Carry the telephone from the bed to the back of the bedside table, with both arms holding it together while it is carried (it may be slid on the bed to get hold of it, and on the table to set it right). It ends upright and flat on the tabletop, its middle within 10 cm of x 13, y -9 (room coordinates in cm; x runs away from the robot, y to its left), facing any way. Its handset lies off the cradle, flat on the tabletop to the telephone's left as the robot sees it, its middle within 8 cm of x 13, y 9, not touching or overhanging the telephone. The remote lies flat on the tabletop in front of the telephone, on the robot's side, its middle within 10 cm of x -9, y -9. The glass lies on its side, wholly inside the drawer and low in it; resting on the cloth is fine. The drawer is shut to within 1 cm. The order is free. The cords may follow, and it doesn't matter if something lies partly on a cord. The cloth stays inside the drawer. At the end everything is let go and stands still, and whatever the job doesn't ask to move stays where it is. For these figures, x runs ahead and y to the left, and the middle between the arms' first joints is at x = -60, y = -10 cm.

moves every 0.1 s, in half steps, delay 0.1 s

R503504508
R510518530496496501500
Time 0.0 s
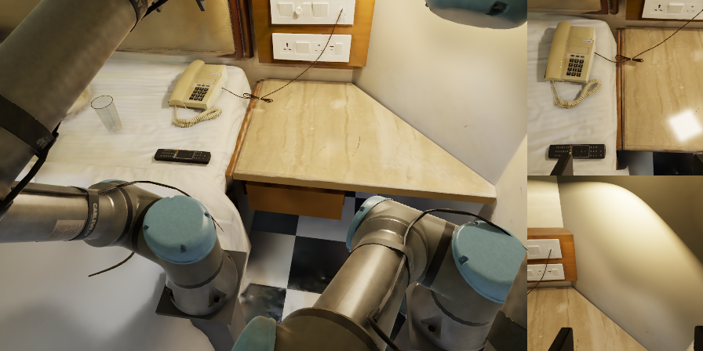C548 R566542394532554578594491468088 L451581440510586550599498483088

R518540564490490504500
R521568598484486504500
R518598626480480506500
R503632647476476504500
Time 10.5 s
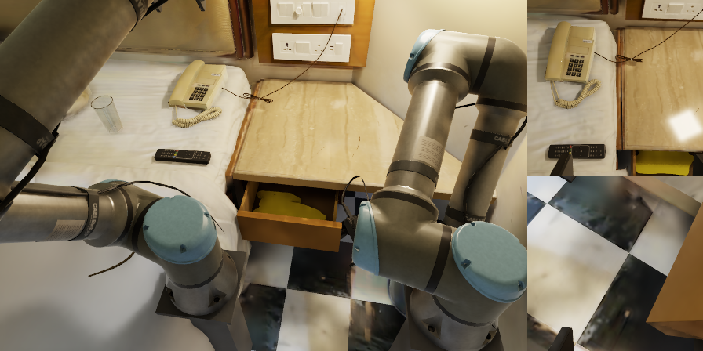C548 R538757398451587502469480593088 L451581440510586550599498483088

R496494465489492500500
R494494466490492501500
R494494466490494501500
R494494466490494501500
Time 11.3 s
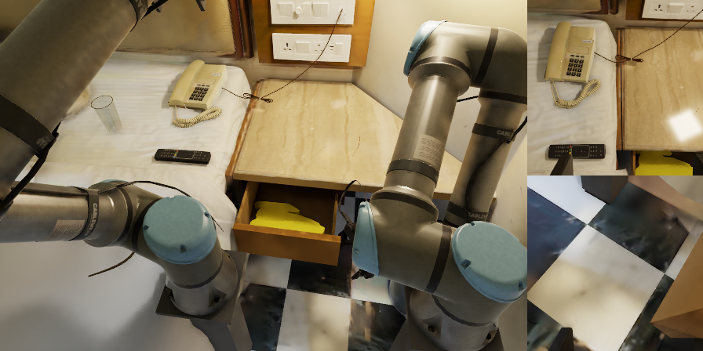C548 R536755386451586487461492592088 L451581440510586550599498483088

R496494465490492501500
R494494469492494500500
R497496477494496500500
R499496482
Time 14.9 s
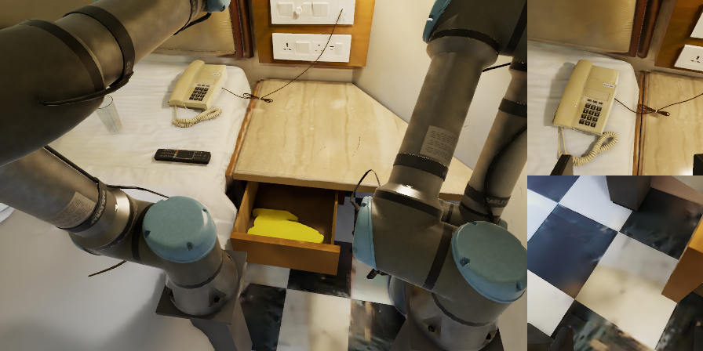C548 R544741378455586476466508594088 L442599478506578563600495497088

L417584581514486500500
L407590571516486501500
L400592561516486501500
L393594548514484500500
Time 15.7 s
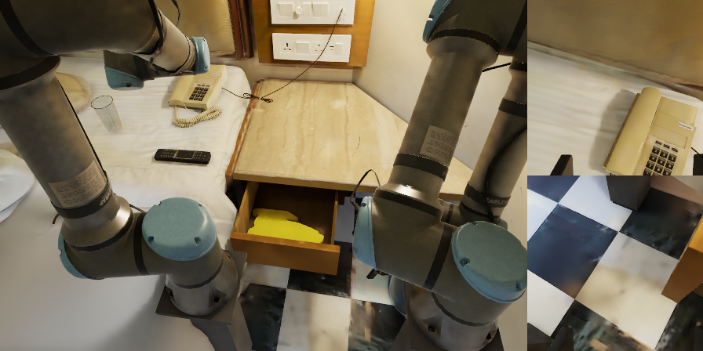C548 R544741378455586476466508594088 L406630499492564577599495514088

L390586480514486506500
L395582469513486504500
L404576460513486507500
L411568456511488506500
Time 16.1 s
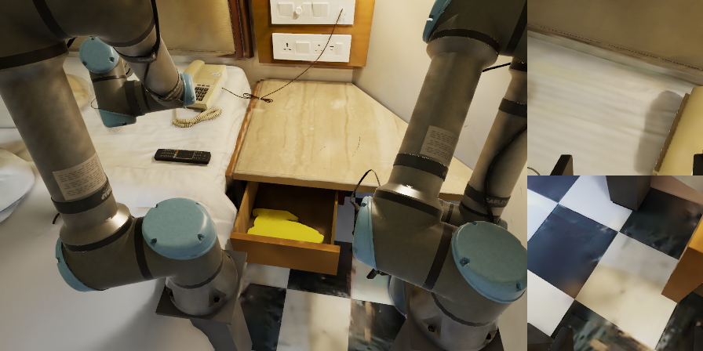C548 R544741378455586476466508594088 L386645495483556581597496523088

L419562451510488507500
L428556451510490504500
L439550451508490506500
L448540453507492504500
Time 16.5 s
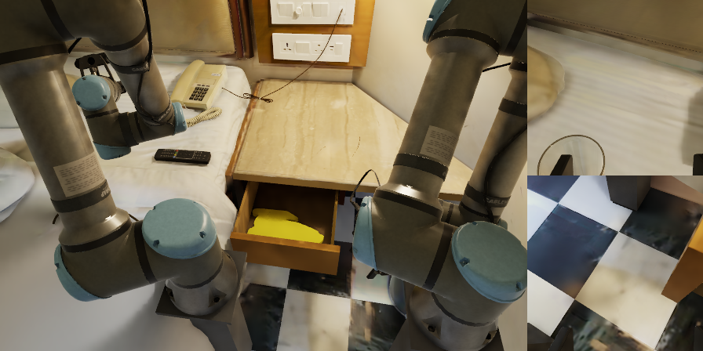C548 R544741378455586476466508594088 L372656487475550583596498530088

L458534458504492504500
L466526463504494504500
L476520473503496503500
L486512483
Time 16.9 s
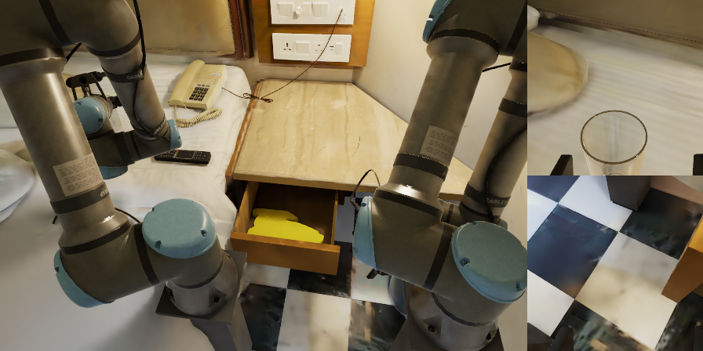C548 R544741378455586476466508594088 L364662480470546584594500534088

L494506492
hold
hold
hold
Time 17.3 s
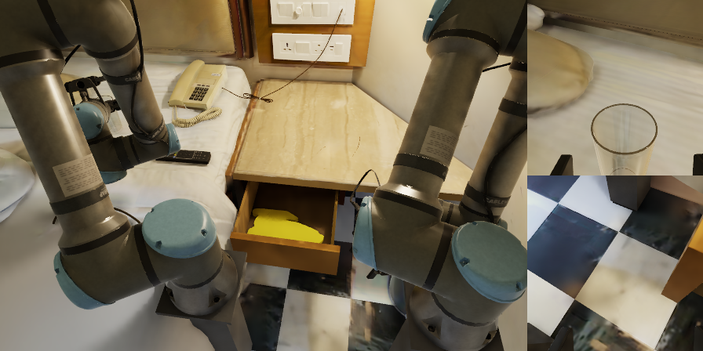C548 R544741378455586476466508594088 L363663478470546584594500534088

hold
L497512506
L494522511
L492528517
L493526516
L493526516
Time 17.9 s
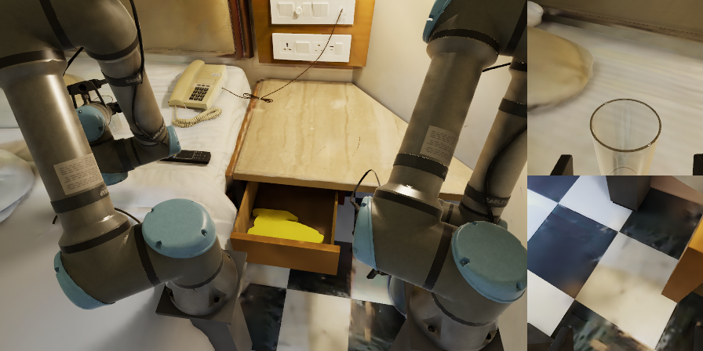C548 R544741378455586476466508594088 L362667480470546583594500534088

L493528516
L492528517
L494520511
L493516513
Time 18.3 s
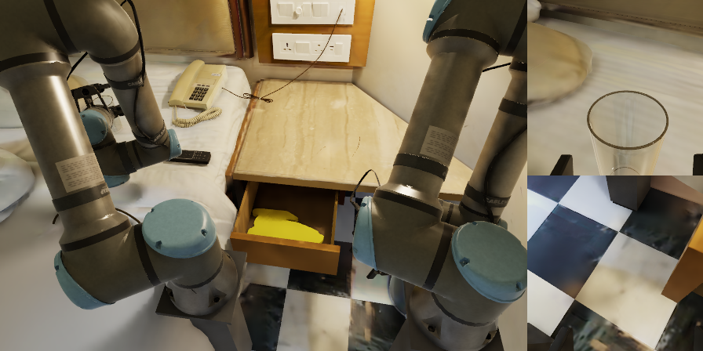C548 R544741378455586476466508594088 L361672483470546583594500534088

L493516516
L492522523
L492522523
L490522524
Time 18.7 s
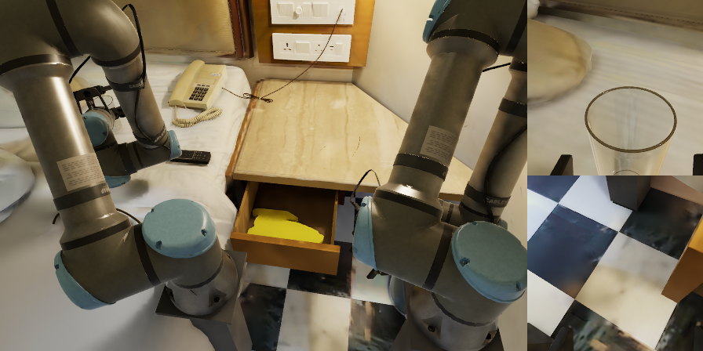C548 R544741378455586476466508594088 L360675486470546583594500534088

L490522524
L492522523
L494516514
L494512514
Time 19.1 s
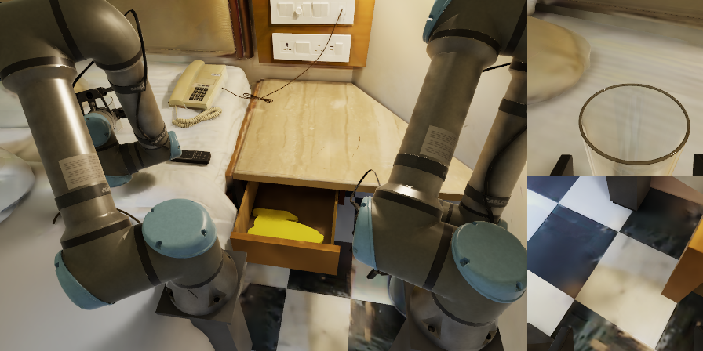C548 R544741378455586476466508594088 L358679490470546584594500534088

L496510516
L496506513500500500460
L499504504500500500460
L500500500500500500460
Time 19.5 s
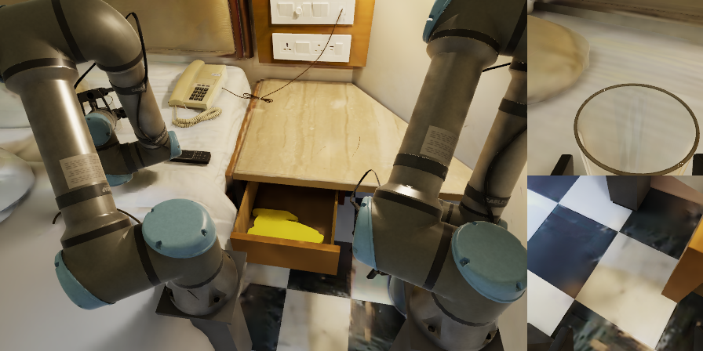C548 R544741378455586476466508594088 L357680492470546584594500534079

L500500500500500500460
L500500500500500500460
L500500500500500500460
L500500500500500500460
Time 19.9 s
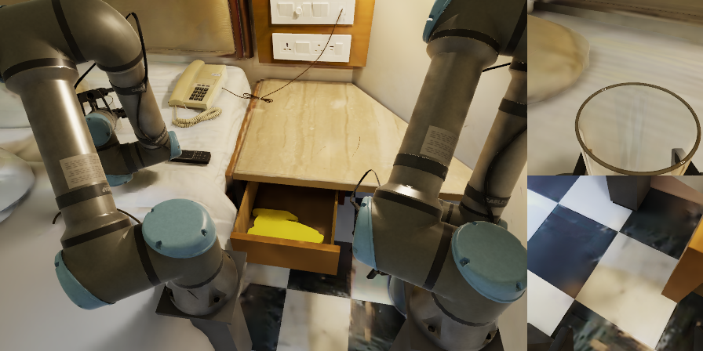C548 R544741378455586476466508594088 L357681492470546584594500534062

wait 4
L500488500
L500476500
L499464501
L500462503
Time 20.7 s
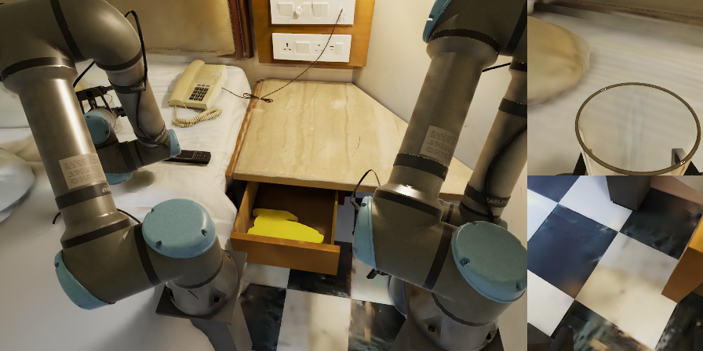C548 R544741378455586476466508594088 L357678492470546583594500534062

L499464501
L500464500
L500466500
L500476500
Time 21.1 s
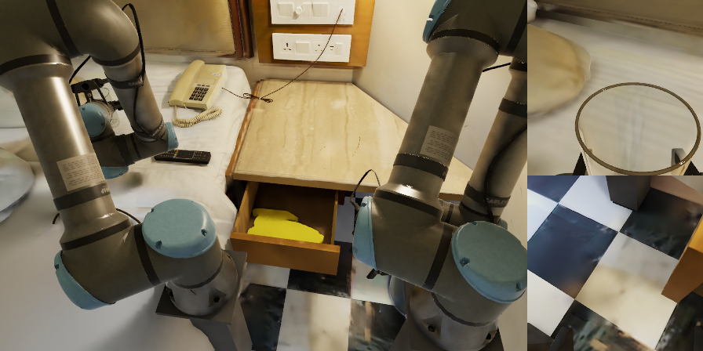C548 R544741378455586476466508594088 L357672492470546583594500534062

L500488500
hold
hold
hold
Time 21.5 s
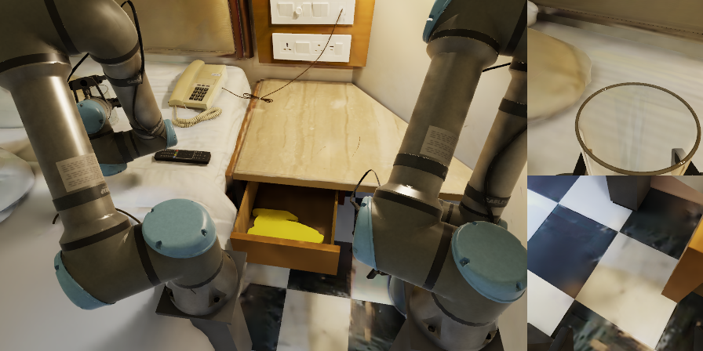C548 R544741378455586476466508594088 L357670492470546584594500534062

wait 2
L506500503
L517498508497504500490
L537496517493508501490
L558492524487512501490
L579490528484516501490
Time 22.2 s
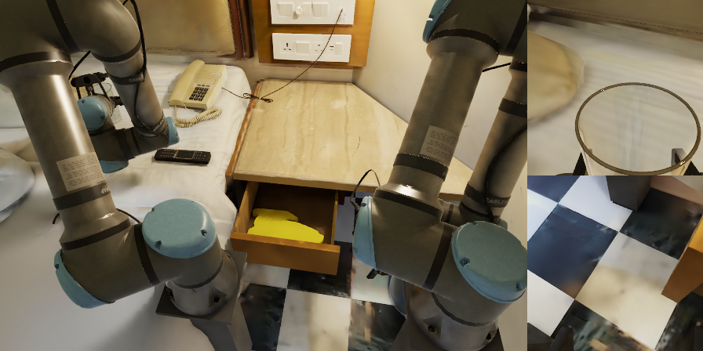C548 R544741378455586476466508594088 L361670494472548583595501531062

L598486530482522501490
L615486527479526501490
L633484523475530503490
L646484513473532504490
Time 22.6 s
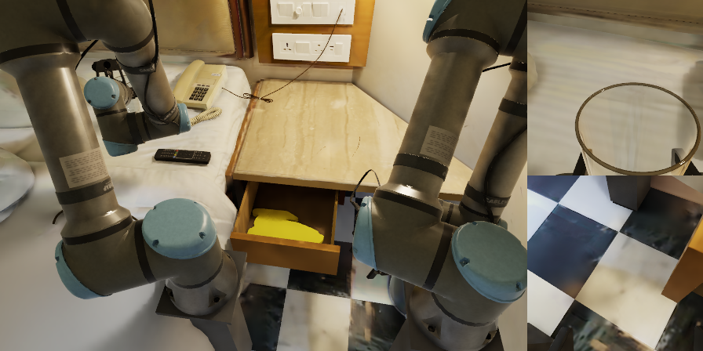C548 R544741378455586476466508594088 L379668499483558580598505517062

L657482501470536507490
L664484486470538507490
L668484470469540509490
L667486452467542510490
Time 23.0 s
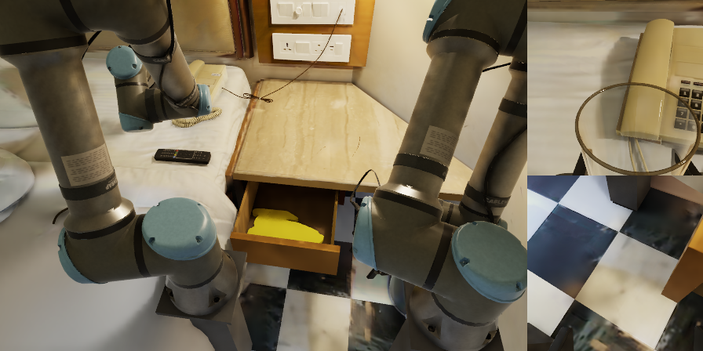C548 R544741378455586476466508594088 L408665498498572570599510493062

L664486435467544513490
L658488418467546513490
L648490402469548514490
L634490388469548514490
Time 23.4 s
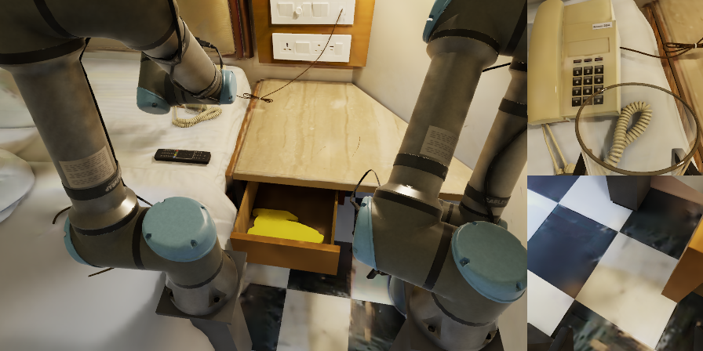C548 R544741378455586476466508594088 L438662486509585552592513464062

L619492378469548517490
L602494373470546516490
L586496368472546517490
L568496367473544516490
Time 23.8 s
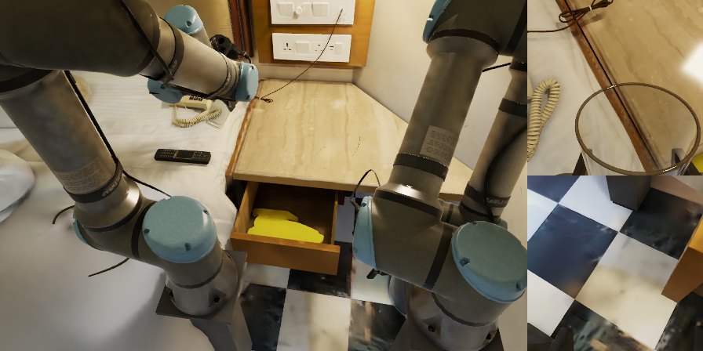C548 R544741378455586476466508594088 L459661464513594531576511436062

L552496368475542517490
L535498377477538517490
L524500385480536517490
L514502398483534514490
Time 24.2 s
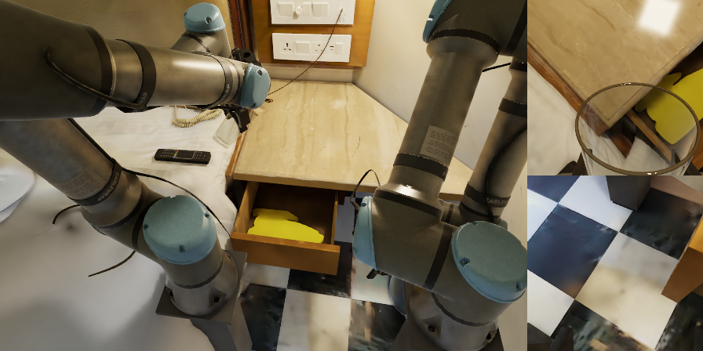C548 R544741378455586476466508594088 L468660440509599513556506417062

L506500409484530513490
L500502424486524511490
L499500439489520508490
L496502456492514506490
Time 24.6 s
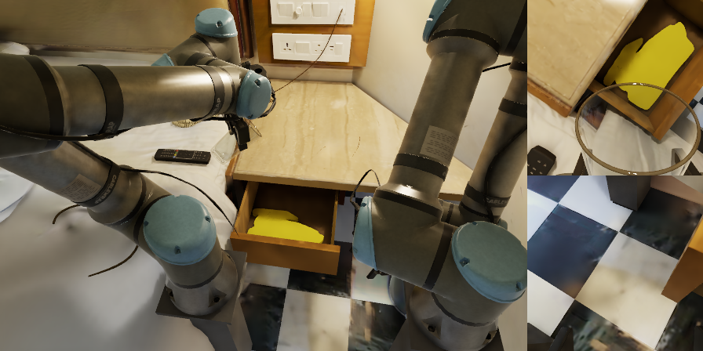C548 R544741378455586476466508594088 L469660424502600503540502408062

L497500475496510504490
L497502489
hold
hold
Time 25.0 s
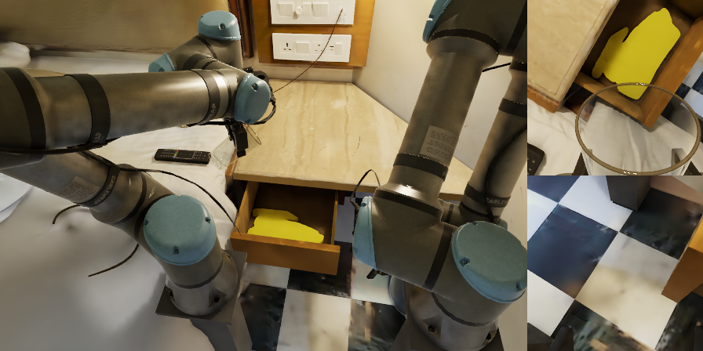C548 R544741378455586476466508594088 L469660420500600500534500406062

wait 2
L504506501
L513522507499504504490
L528544514497510508490
L542570520496518513490
L554592520497522514490
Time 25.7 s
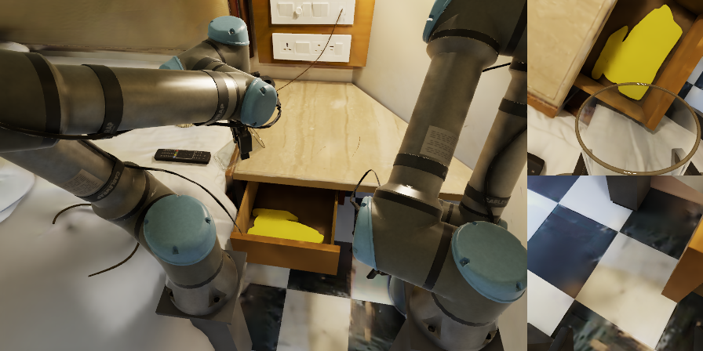C548 R544741378455586476466508594088 L472665422497600499531500405062

L559610517497526517490
L561624510497528520490
L557636503497532523490
L548642491499532524490
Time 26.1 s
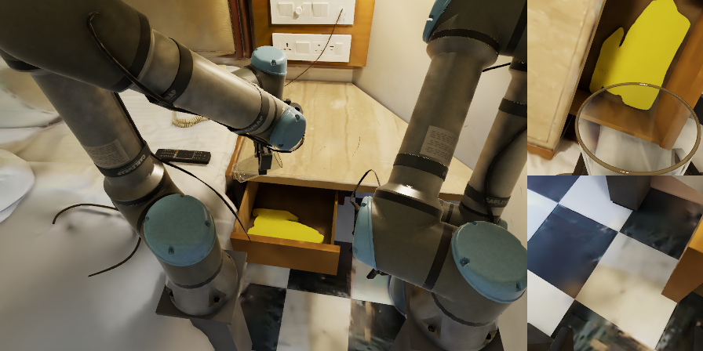C548 R544741378455586476466508594088 L482685424486599499515501401062

L537642483499532524490
L527634476499532521490
L516624473500530520490
L506608472500528517490
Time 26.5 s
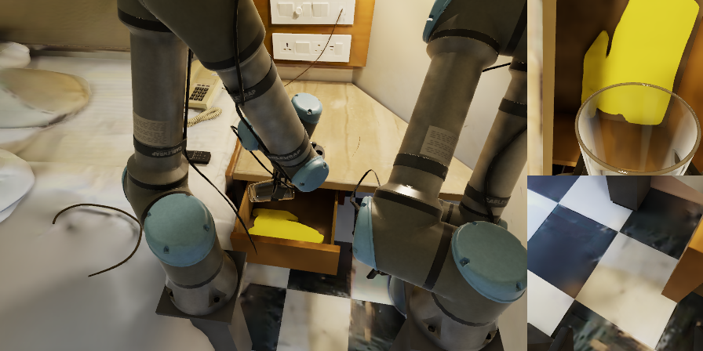C548 R544741378455586476466508594088 L489710421472596502494501400062

L497588475501522516490
L494566480500518511490
L496540487500510508490
L497518494
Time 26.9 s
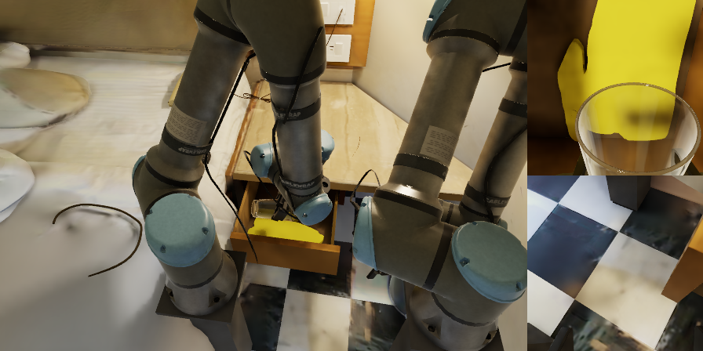C548 R544741378455586476466508594088 L489725417464593507481500402062

L500504500
hold
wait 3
L499512501
L499524504
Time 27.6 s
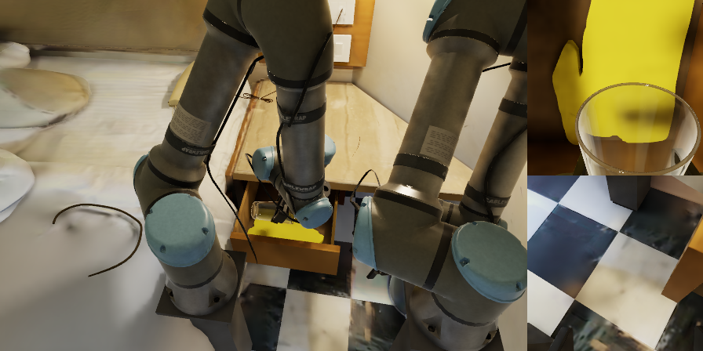C548 R544741378455586476466508594088 L488727417463593507480500402062

L499534507
L500532508
L499532507
L500532506
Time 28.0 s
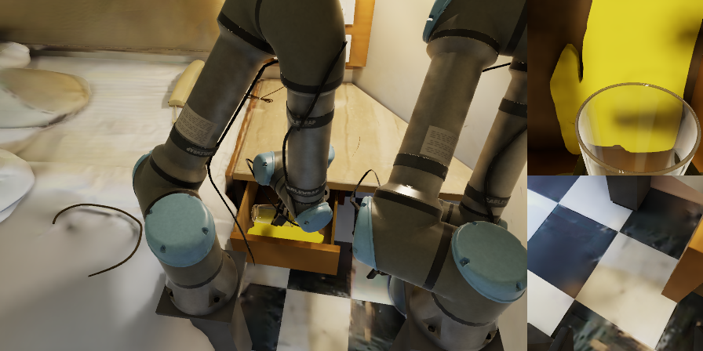C548 R544741378455586476466508594088 L488732418463593507480500402062

L499526504
L500524503
L500526503
L500532503
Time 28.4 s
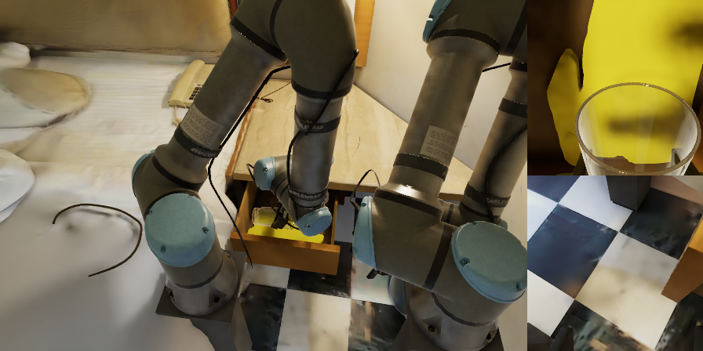C548 R544741378455586476466508594088 L488737419463593507480500402062

L500534503
L500534503
L500534503
L500524503
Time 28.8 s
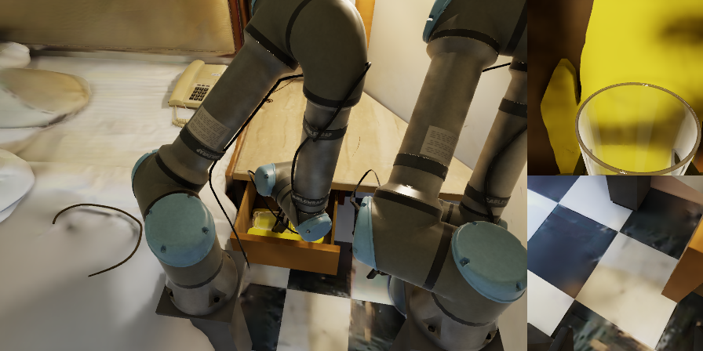C548 R544741378455586476466508594088 L488743419463593507480500402062

L499520501
L500516500
L500516500
L501510501
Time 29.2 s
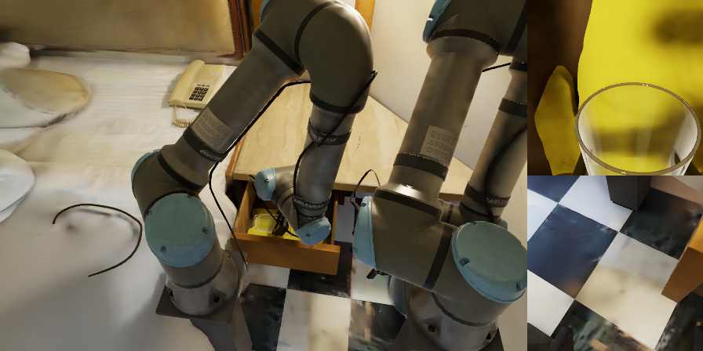C548 R544741378455586476466508594088 L488747419463593507480500402062

L501506501501500499519
L501504499500500500519
L500502497500500500519
L500502497500500500514
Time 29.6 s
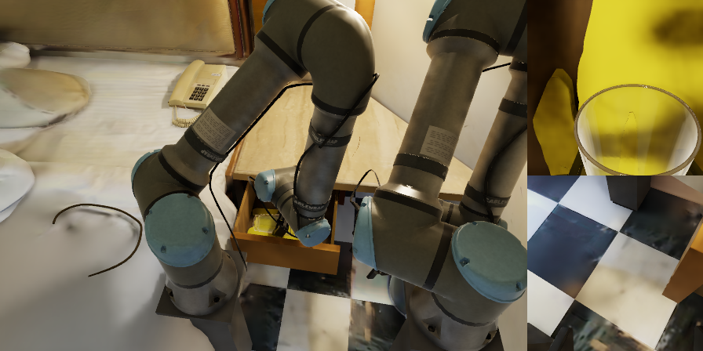C548 R544741378455586476466508594088 L488748420463593508480500402073

hold
hold
hold
hold
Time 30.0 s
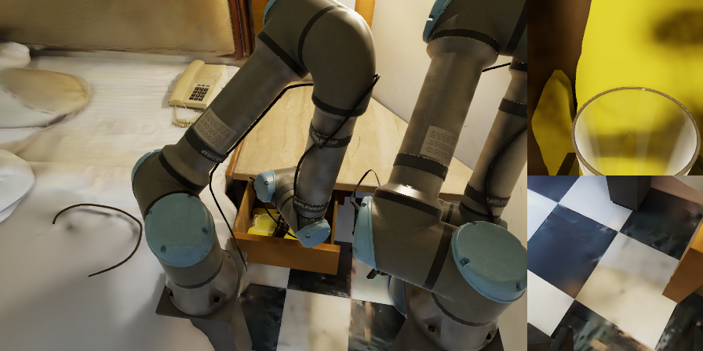C548 R544741378455586476466508594088 L488748419463593508480500402080

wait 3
L503488500
L503476500
L506466500
L506466500
L507466499
L507466499
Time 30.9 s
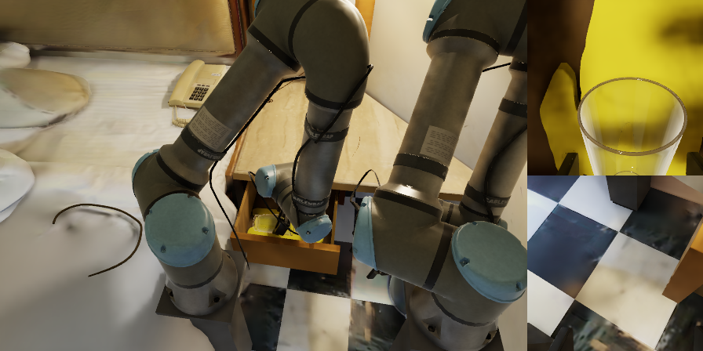C548 R544741378455586476466508594088 L489742419463593508480500402080

L507466499
L506466500
L503466500500500500485
L503466500500500500485
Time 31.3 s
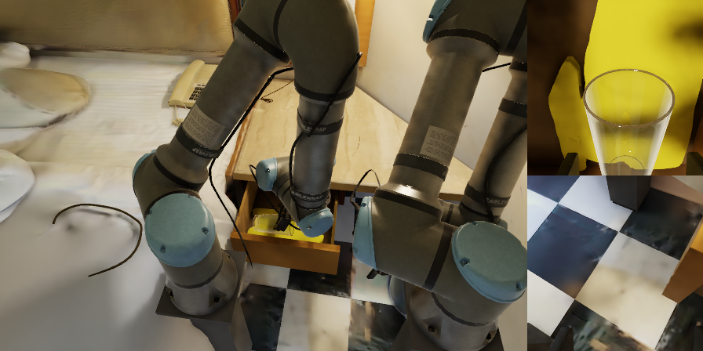C548 R544741378455586476466508594088 L489736419463593508480500402080

L503466500500500500486
L501466501
L501466501
L500466500
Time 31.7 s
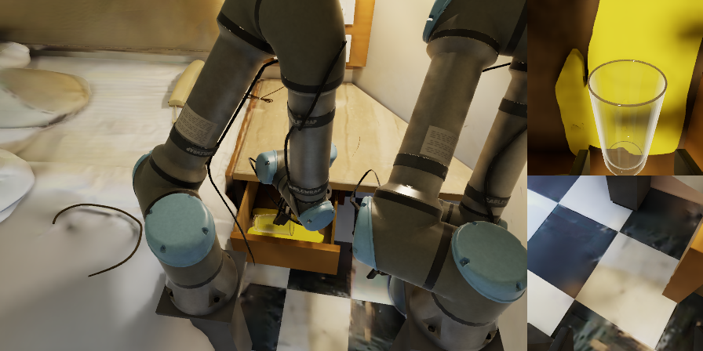C548 R544741378455586476466508594088 L490731419463593508480500402066

L500466500
L500466500
L501466501500500500467
L501466501500500500467
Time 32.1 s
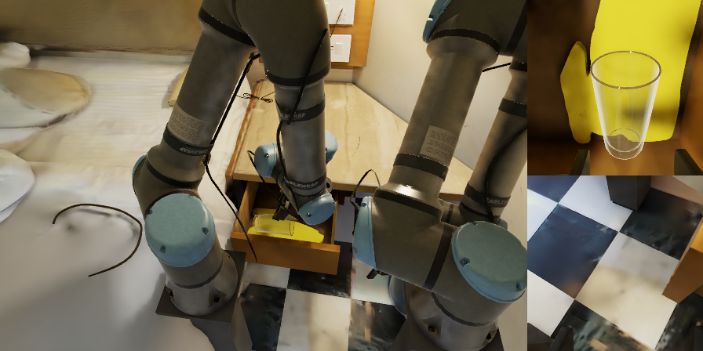C548 R544741378455586476466508594088 L490725419463593508480500402065

L501466501500500500468
L500466500500500500485
L500466500
L500466500
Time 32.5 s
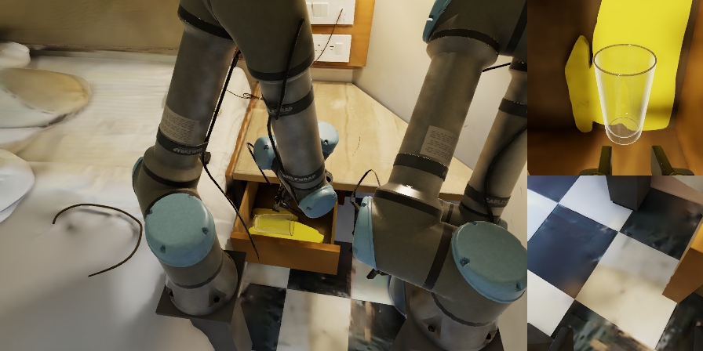C548 R544741378455586476466508594088 L490719419463592508480500402033

L501466501
L501466501
L501478501
L501478501500500497467
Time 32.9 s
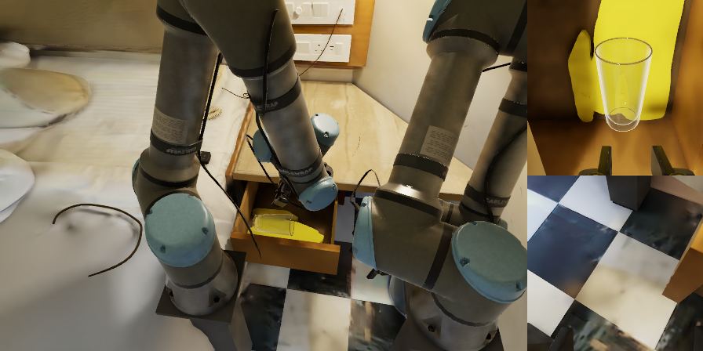C548 R544741378455586476466508594088 L490713419463592508480500402033

L501474501499500499467
L500466500500500500468
L501466501500500500485
L501466501
